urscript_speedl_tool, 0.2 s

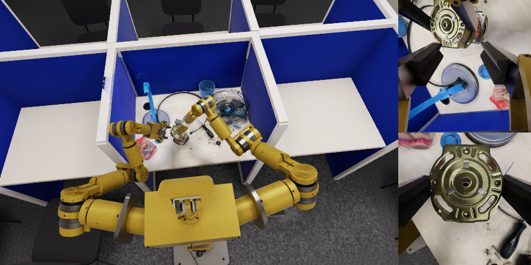R -158 1277 674, -35 92 18, 39 -4 92, 80. L -212 1215 636, 28 88 39, -32 47 -82, 52. Camera 1444, -2 89 46, 100 2 0

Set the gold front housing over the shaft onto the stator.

speedl(in_tool([-0.028, -0.011, 0.054, 0.01, 0.00, 0.00]), a=5) # right
rq_move(60) # right
speedl(in_tool([0.000, 0.000, 0.000, 0.00, 0.00, 0.00]), a=5) # left
rq_move(109) # left
